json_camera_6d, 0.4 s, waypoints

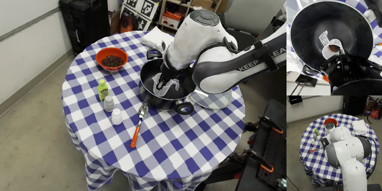R 71 -40 653, -22 45 87, -50 71 -50, 4. Camera 573, 11 -58 -80
{"arm": {"position": [0.071, -0.040, 0.653], "rotation": [0.837, 0.543, -0.064, -0.499, 0.710, -0.497], "gripper": 0.004}}

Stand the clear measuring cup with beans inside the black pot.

{"arm": {"position": [0.071, -0.040, 0.654], "rotation": [0.837, 0.544, -0.063, -0.499, 0.710, -0.496], "gripper": 0.038}}
